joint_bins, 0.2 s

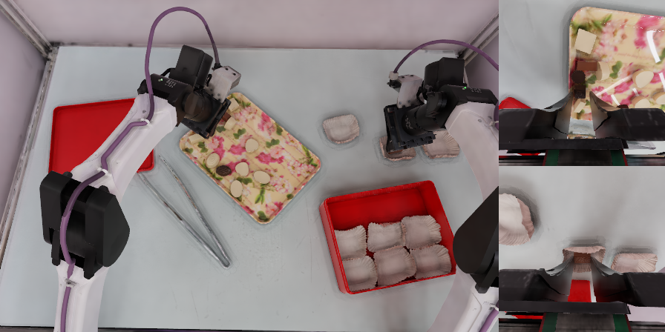R joints -5 134 109 -51 -5 -18, 477 -348 23, 26 6 -96, 23 -97 0, 34. L joints -19 143 125 -49 6 15, 513 114 29, 33 -24 -91, -58 -81 0, 33. Camera 161 0 750, 33 1 -94, 2 -100 0

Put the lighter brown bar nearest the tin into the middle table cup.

128 128 128 129 129 129 140 128 128 128 129 128 128 58
